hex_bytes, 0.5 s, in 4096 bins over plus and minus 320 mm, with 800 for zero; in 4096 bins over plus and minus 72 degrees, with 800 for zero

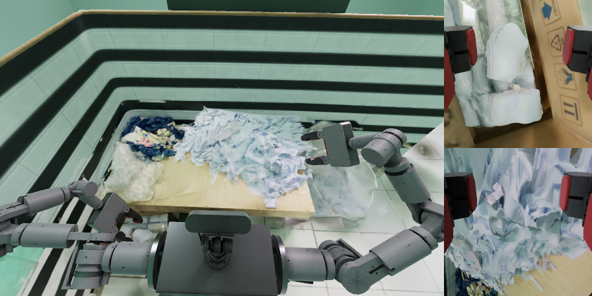R 463 807 647, -14 82 55, 19 57 -80, 106. L -512 1204 341, 28 95 -14, -21 -8 -97, 106. Camera 1471, 0 78 63, 100 -1 0

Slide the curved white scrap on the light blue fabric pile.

800800800800800800001A5086B65D7BE91B7D8008
